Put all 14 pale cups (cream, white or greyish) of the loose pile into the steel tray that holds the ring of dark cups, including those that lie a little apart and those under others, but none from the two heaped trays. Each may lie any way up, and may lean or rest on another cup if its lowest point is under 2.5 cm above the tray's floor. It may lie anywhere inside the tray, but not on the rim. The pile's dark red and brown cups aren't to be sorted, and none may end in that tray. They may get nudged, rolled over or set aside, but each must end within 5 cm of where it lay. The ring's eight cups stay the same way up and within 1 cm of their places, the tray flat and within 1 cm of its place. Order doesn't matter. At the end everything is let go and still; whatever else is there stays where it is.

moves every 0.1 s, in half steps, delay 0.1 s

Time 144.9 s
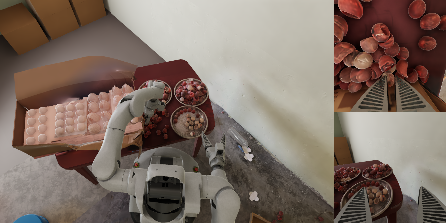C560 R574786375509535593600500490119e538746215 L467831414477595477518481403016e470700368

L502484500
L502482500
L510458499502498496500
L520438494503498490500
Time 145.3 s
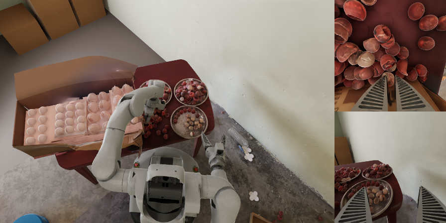C560 R574786375509535593600500490119e538746215 L468827413478595477518481404016e467695368

L532438504513498481500
L540446503518498473500
L542450499520498470500
L546454499520496470500
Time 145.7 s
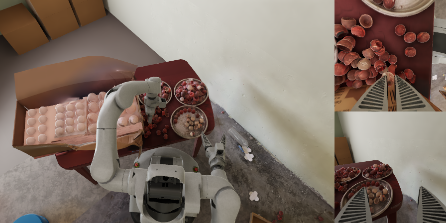C560 R574786375509535593600500490119e538746215 L476818412492599485516487402016e456680367

L550456496518496469500
L552456496518498469500
L554456496520498468500
L554456494520498468500
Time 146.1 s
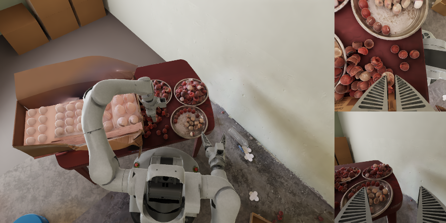C560 R574786375509535593600500490119e538746215 L486810410513599498516496401016e438668364

L532472498511498481500e454482481
L512488503504498494500e491490493
L503496508
L502498506
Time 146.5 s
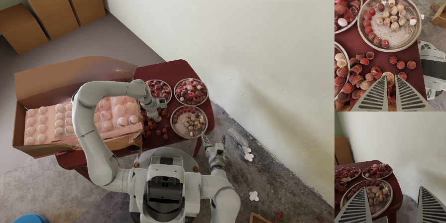C560 R574786375509535593600500490119e538746215 L491806408524597504517500401016e429665361

L500498506
L500500506
L500500506
L500500504
hold
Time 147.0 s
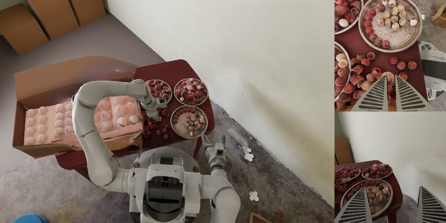C560 R574786375509535593600500490119e538746215 L491806409524597505517501401016e430665361

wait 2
L510506503e510504505
L539520511502500502500e537516515
L581538510504500504500e572532529
L616558495e603548532
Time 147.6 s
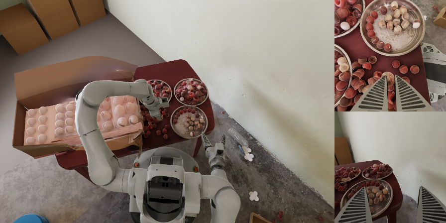C560 R574786375509535593600500490119e538746215 L497808412523597507518502402016e435667362

L642574469e621564529
L660576444e624572519
L656572420496504500500e613572507
L628560414494504498500e590560497
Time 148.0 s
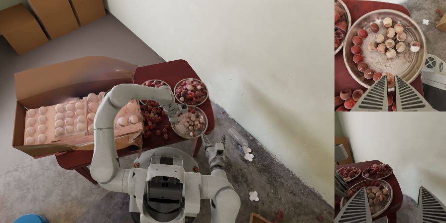C560 R574786375509535593600500490119e538746215 L527820406523597508518503402016e456677367

L579538434494502498500e556538496
L532516468e524518498
L507506489
hold
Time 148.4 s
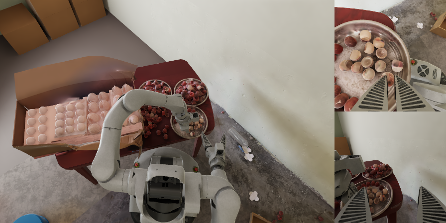C560 R574786375509535593600500490119e538746215 L541826397524597505517501401016e467684367

hold
hold
hold
hold
hold
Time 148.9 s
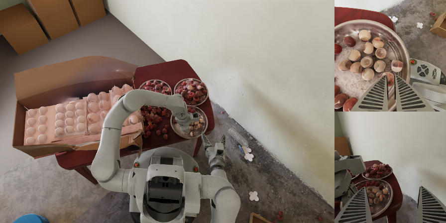C560 R574786375509535593600500490119e538746215 L541826396524597504517500401016e467685367

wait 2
L500506500
L500514502
L498514502
L498510502
L498504502502502500514
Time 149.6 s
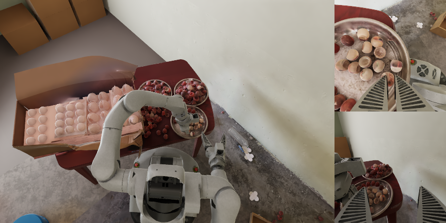C560 R574786375509535593600500490119e538746215 L542828396524597504517500402016e467686367

L498500504502502502511
L496488504502502502505
L492478505
L490466503500512502500
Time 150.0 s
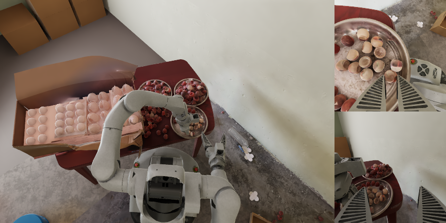C560 R574786375509535593600500490119e538746215 L541826396523597505516501401026e467684366

L486460503500524504500
L480464504502534506500
L478474506503538508500
L480478506501538508500
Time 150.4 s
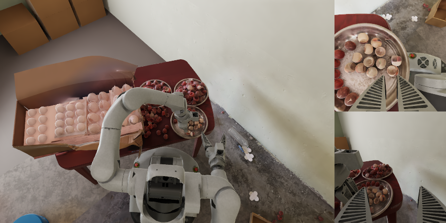C560 R574786375509535593600500490119e538746215 L538821398521598503498503400026e467679365

L481478507503538508500
L481478507502538506500
L478478506500540506500
L476480506501540508500
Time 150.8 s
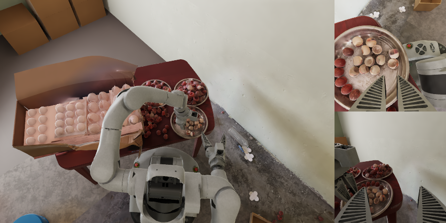C560 R574786375509535593600500490119e538746215 L534817400516599500471505404026e469676363

L478478506503538508500
L476478506503538508500
L474480506501538510500
L474480506501538510500
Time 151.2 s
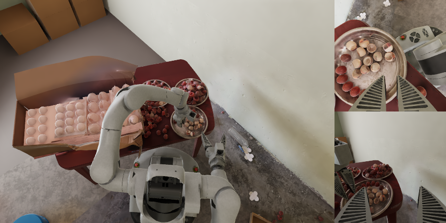C560 R574786375509535593600500490119e538746215 L530813402511599499446505416026e470673361

L475480508503540508500
L471480508503540510500
L470480506501538510500
L471480508501538510500
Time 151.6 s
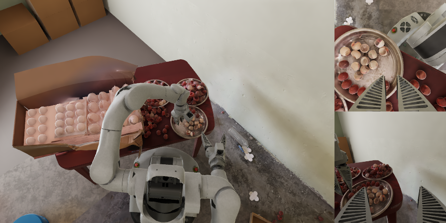C560 R574786375509535593600500490119e538746215 L526810405505600499425504434026e471671360

L469480508503538510500
L476488504501522508500
L484494499498508504500
L486498499
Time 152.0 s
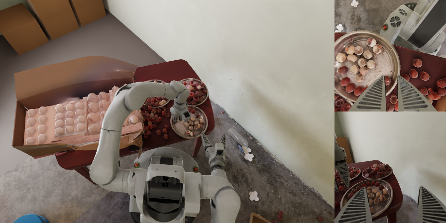C560 R574786375509535593600500490119e538746215 L523807406502600500413502450026e471670359

L484500497
L486502497
L486500499
L490500499
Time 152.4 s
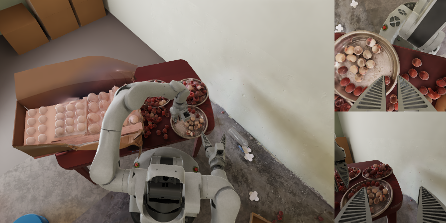C560 R574786375509535593600500490119e538746215 L522807406501600500413501451026e471670359

L494500500
hold
hold
hold
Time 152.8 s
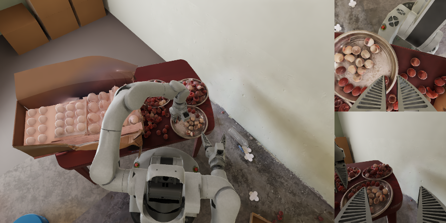C560 R574786375509535593600500490119e538746215 L521807406500600500413500451026e470671360

hold
L499500508502502500500e500502500
L498502528504508496500e494508506
L498508554507514491500e485518515
L495516573509522487500e478528524
L480524576509526487500e472536526
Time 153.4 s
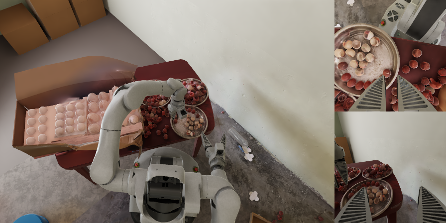C560 R574786375509535593600500490119e538746215 L519808414502600504409504459026e469673361

L459530571507530489500e468542529
L436538559504530494500e466548529
L413546541498530498500e466550527
L397550522494528502500e466550525
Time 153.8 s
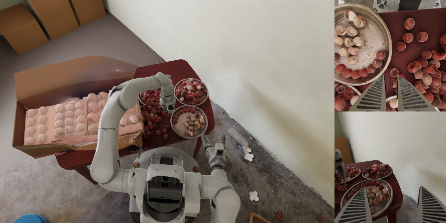C560 R574786375509535593600500490119e538746215 L506813429506599508402508480026e462680366

L392548504492524507500e467546521
L397542492490518507500e473540516
L419534484490512505500e479532512
L455522485492506501500e488522507
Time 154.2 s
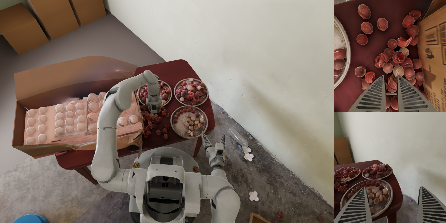C560 R574786375509535593600500490119e538746215 L482822431500600503400500496026e457688370

L491512491e496514504
L508506495
L512504497
L514502497
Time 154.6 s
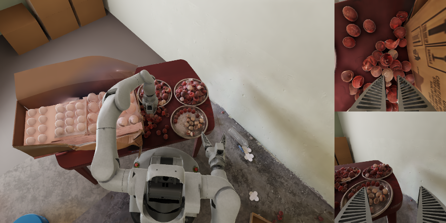C560 R574786375509535593600500490119e538746215 L476823430498600500400498498026e455690371

L516502497
L516502497
L512502497
L508502497
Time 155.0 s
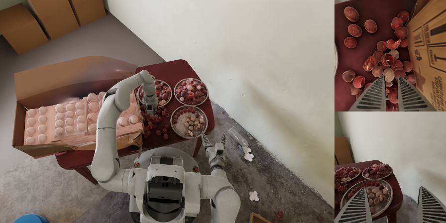C560 R574786375509535593600500490119e538746215 L477824430500600500400500498026e455690371

L504500500
L504500500
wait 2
L502502500
L502506500
L500506500
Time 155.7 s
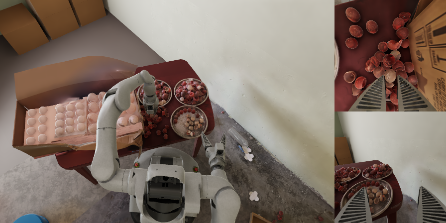C560 R574786375509535593600500490119e538746215 L478824429500600500400500498026e455690371

L500506500
L498506500
L498508500
L496508500
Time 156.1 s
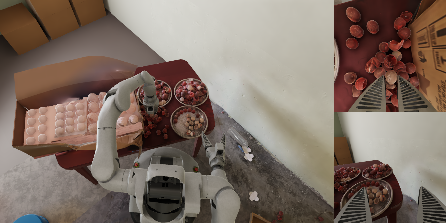C560 R574786375509535593600500490119e538746215 L479825429501600500400501498026e455691371

L496508502
L496506502
L496506502
L496506504
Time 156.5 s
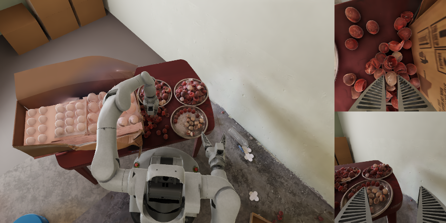C560 R574786375509535593600500490119e538746215 L479826429501600499400501498026e456692371

L494508504
L494508502
L496508502
L496508502
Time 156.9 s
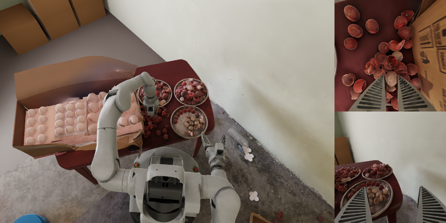C560 R574786375509535593600500490119e538746215 L479827429501600500400501498026e456693371

L496508502
L500500500
L500500500
hold
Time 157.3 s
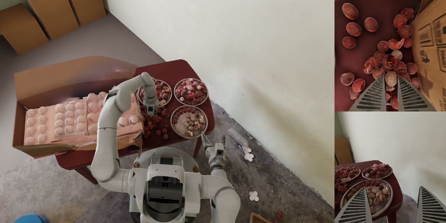C560 R574786375509535593600500490119e538746215 L478828430500600500400500498026e456693371

hold
hold
hold
hold
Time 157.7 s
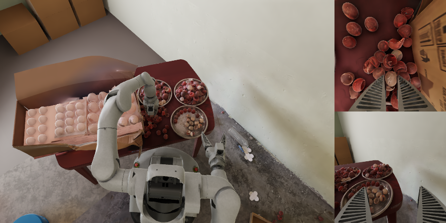C560 R574786375509535593600500490119e538746215 L479828430500600500400500498026e456693371

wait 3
L504500498
L508500495
L514500497
L518500497
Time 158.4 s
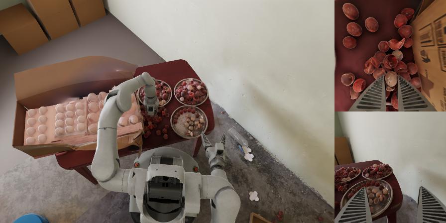C560 R574786375509535593600500490119e538746215 L479828430500600500400500498027e457693371

L510502497
L498504498
L494506496
L492506497
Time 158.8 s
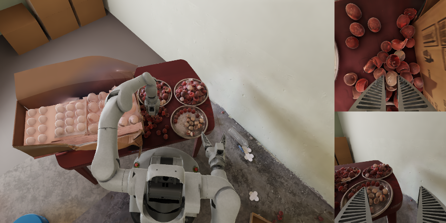C560 R574786375509535593600500490119e538746215 L480828429500600500400500498027e457693371

L494510498
L498514500
L500512500500500500495
L504510500500500500495
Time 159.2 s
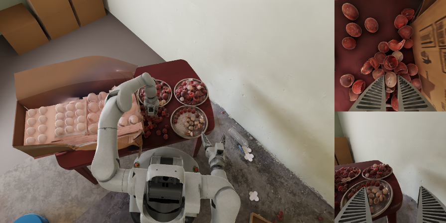C560 R574786375509535593600500490119e538746215 L479829429500600500400500498026e457694371

L504504502500500500495
L502504500500500500507
L502502500
L502500498
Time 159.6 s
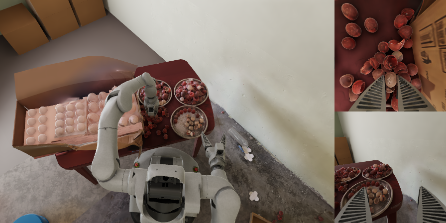C560 R574786375509535593600500490119e538746215 L479829429499600500400499498026e457694371

L502498498
L502496498
L504490496
L502484498
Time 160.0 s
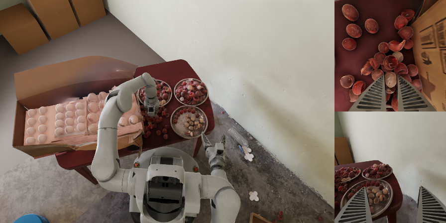C560 R574786375509535593600500490119e538746215 L479829428500600499400500498026e456693371

L504458498504496498500
L508434493506492498500
L530426498512482493500
L548430500515472491500
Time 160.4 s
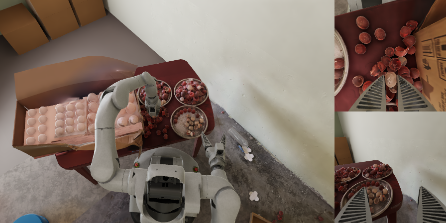C560 R574786375509535593600500490119e538746215 L484821425503600500400503494026e453683369

L558434500515468491500
L564434499515468489500
L532460504512482495500
L505482510506494500500
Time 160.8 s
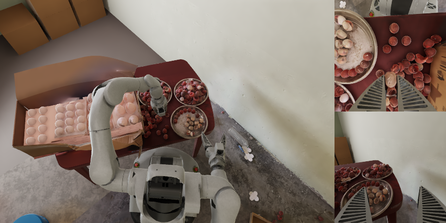C560 R574786375509535593600500490119e538746215 L496810423510599510404512475026e451669364

L501494508
L501496508
L499496508
L498496506
L500496506
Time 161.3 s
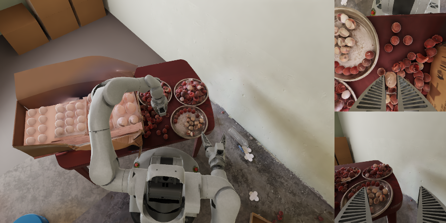C560 R574786375509535593600500490119e538746215 L496808423510599511404513473026e450667363

L500498504
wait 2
L513504509502500502500e512508503
L550520522504500504500e545532511
L596542523502502506500e581566514
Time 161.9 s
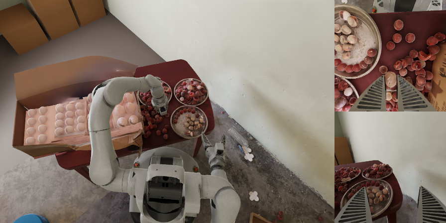C560 R574786375509535593600500490119e538746215 L500808426510599514405514473026e453669363

L633560504498502506500e605590510
L653568476496502502500e608598500
L641562453494500500500e591586489
L593544453492500501500e559560487
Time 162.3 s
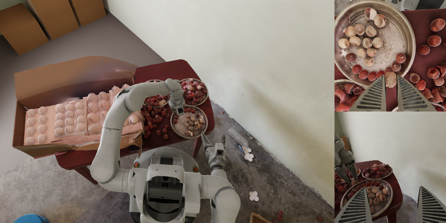C560 R574786375509535593600500490119e538746215 L528817428510598515405514474026e470683365

L534526471e526528494
L503512486
L495506488
L495506488
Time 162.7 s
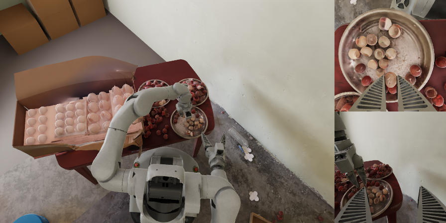C560 R574786375509535593600500490119e538746215 L536820425511599513405514473026e477690363

L493506488
L493504488
L495504492
L498502494
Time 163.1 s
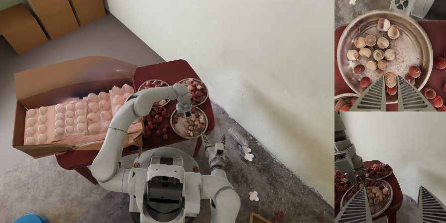C560 R574786375509535593600500490119e538746215 L536821423510599512404513473026e477690363

hold
hold
hold
hold
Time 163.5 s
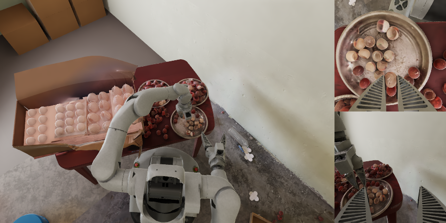C560 R574786375509535593600500490119e538746215 L536821423510599512404512473026e477690363

L500508500
L500516502
L500522502
L498524502
L498524504e490516507
L500524506e491518509
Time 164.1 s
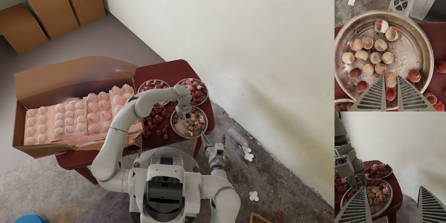C560 R574786375509535593600500490119e538746215 L536825422510599511404513474026e477693364

L494520504
L494512504
L496504506502500500514
L496500506502500500510
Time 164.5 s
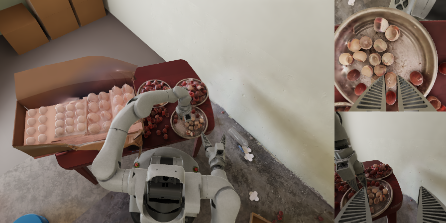C560 R574786375509535593600500490119e538746215 L536828422510599511404513473028e477695365

L498488506
L498476506
L490460505502504504500
L482450501501508508500e484472503
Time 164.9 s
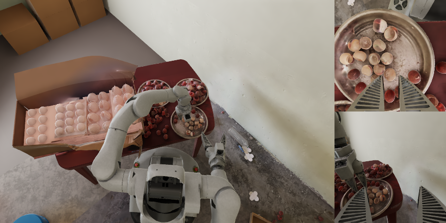C560 R574786375509535593600500490119e538746215 L535825422509599511404512474035e476693365

L457444493497518516500e486472501
L427448493496526522500
L421444496496530524500
L420444498496530526500
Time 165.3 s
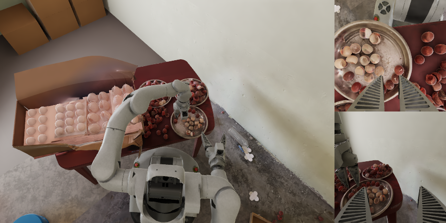C560 R574786375509535593600500490119e538746215 L526814419499600507401500488035e474687364

L452466504497518516500
L485488507500506506500
L494500504
L496502502
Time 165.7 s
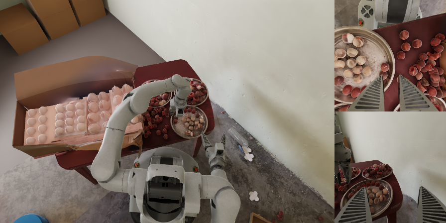C560 R574786375509535593600500490119e538746215 L518808419490599506400490498035e474685364

L496502502
L496502502
L496502502
L496502502
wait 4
L488504501e492494503
L456512503500500504500e477488508
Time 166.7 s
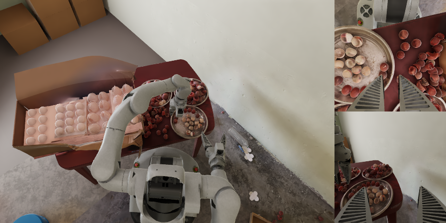C560 R574786375509535593600500490119e538746215 L517809419489599506401489498035e473685364

L423518510502498506500e459478511
L396526504502498506500e443470512
L383528491500498504500e433466511
L386528477498498502500e429466509
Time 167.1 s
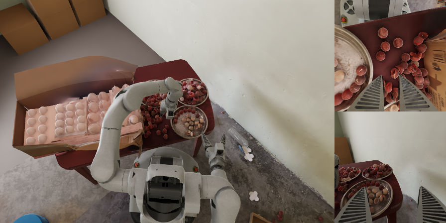C560 R574786375509535593600500490119e538746215 L494816418481598506402482498035e464681366

L401524469496498500500e432470505
L427518467e446476502
L460508477e464482499
L493500492e484490499
